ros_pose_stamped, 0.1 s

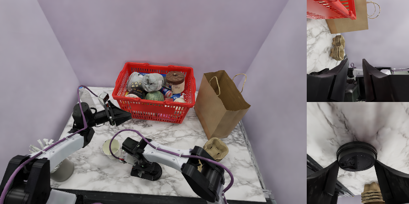R 188 -7 26, 1 1 -100, 99 -16 0, 77. L 353 109 263, 47 -88 -2, -14 -9 99, 30. Camera -42 -24 833, 64 3 -76, 5 -100 1
right_pose: {position: {x: 0.1877, y: -0.0073, z: 0.0262}, orientation: {x: -0.761, y: -0.648, z: -0.005, w: 0.002}}
right_gripper: {position: 0.0770}
left_pose: {position: {x: 0.3527, y: 0.1090, z: 0.2632}, orientation: {x: 0.703, y: 0.117, z: 0.226, w: 0.664}}
left_gripper: {position: 0.0302}

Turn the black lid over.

right_pose: {position: {x: 0.1850, y: -0.0113, z: 0.0257}, orientation: {x: -0.761, y: -0.648, z: 0.003, w: 0.002}}
right_gripper: {position: 0.0864}
left_gripper: {position: 0.0304}
